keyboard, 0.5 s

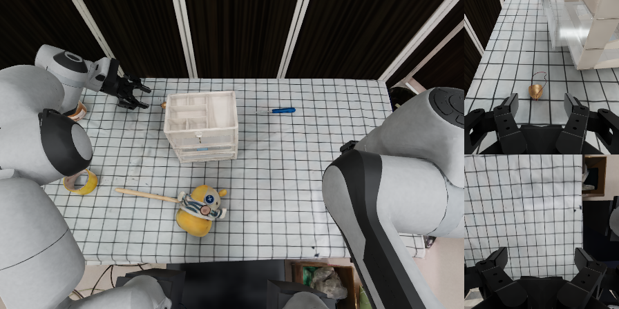R 259 568 153, -1 100 -1, -9 -1 -100, 85. L -317 802 549, 75 66 0, 0 0 -100, 60. Camera 885, 1 93 37, 100 -1 0

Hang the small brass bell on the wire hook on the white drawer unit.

L> d17 f25 w2 i1 q7 l5
